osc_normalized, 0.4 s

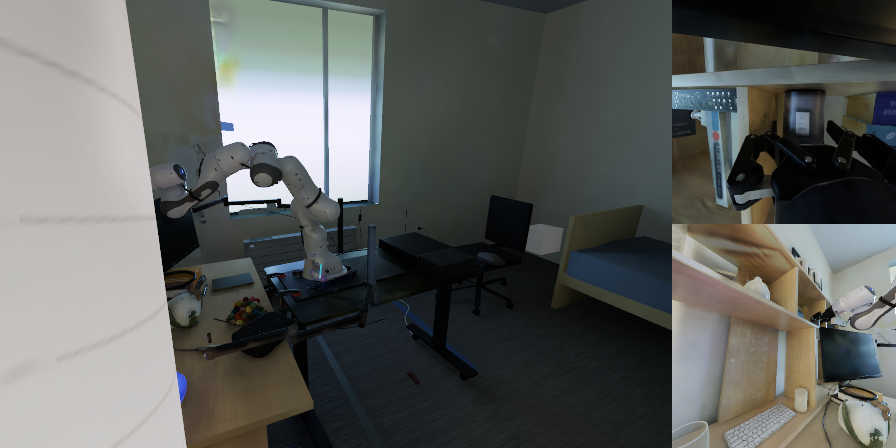R 850 -166 546, 91 -34 -24, 35 94 -2, 88. Camera 573 1319 784, -44 -85 -29, -89 46 0

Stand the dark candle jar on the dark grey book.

[0.003, 0.003, 0.001, 0.001, -0.005, -0.002, -1.00]
